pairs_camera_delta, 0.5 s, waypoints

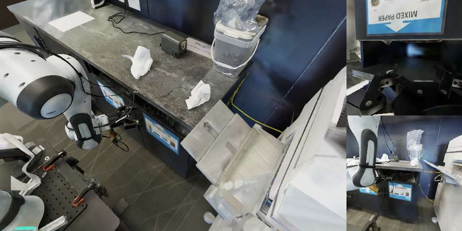R -185 -10 934, 86 -25 44, -48 -68 55, 88. Camera 636, 0 -60 -80

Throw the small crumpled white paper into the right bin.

position x=+0 y=+0 z=+3 rotation rx=+0.1 ry=+0.0 rz=+0.0 grip=+1
